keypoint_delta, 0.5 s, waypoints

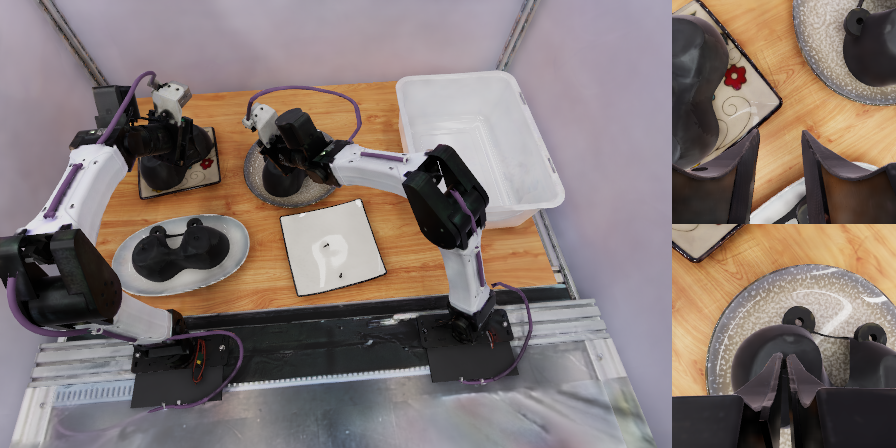R -155 718 569, -67 49 56, 56 -17 81, 6. L -328 661 541, 33 65 68, 90 -1 -43, 29. Camera 847, -1 88 47, 100 1 0

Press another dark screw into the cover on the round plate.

R510524496511515500504517490 L500499500504500499496500503
